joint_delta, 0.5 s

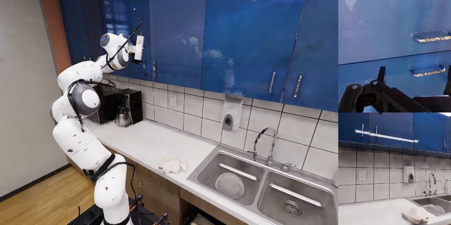R joints -45 -28 61 -93 7 154 -73, 581 347 781, 95 15 -26, -26 -2 -96, 87. Camera -327 -530 856, 75 55 -37, 59 -81 0

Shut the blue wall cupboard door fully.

R497501502505500497499501
